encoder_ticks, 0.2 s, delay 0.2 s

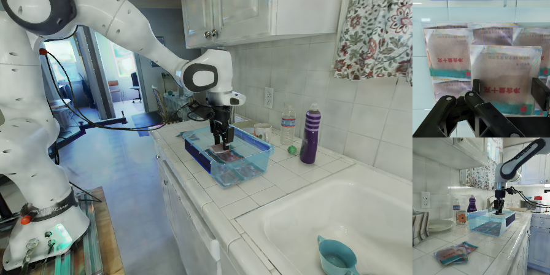R joints -16 11 5 -118 0 129 -5, 568 -113 103, 0 1 -100, 11 99 1, 64. Camera 156 -695 438, 47 79 -38, 84 -53 -7
1867,2173,2100,703,2051,3520,1993,64

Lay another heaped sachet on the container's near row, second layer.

1863,2205,2098,650,2049,3613,1977,55
